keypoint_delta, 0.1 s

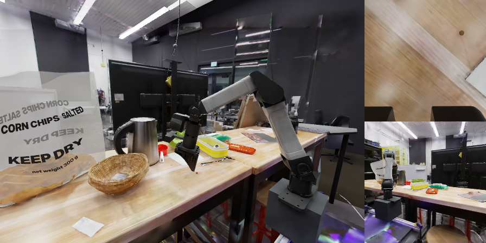R 56 296 557, -19 98 5, 25 -1 97, 7. Camera 327, 0 17 99, 100 -3 0

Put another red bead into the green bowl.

R504452564472492531473491516
